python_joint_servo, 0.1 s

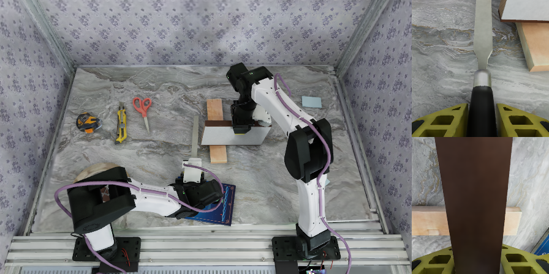R joints 24 121 111 -76 -7 112, 373 -105 127, -1 13 -99, -100 -6 0, 22. L joints -70 100 41 -3 -47 -54, 236 45 42, 80 -2 -60, -2 -100 0, 20. Camera -144 3 971, 49 0 -87, 0 -100 0
right.servo_j([0.427, 2.119, 1.936, -1.335, -0.123, 1.951])
right.gripper.move(0.022)
left.servo_j([-1.217, 1.750, 0.709, -0.045, -0.826, -0.949])
left.gripper.move(0.020)

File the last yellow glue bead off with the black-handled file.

right.servo_j([0.430, 2.138, 1.937, -1.316, -0.121, 1.971])
right.gripper.move(0.000)
left.servo_j([-1.113, 1.598, 0.591, -0.010, -0.742, -0.821])
left.gripper.move(0.000)
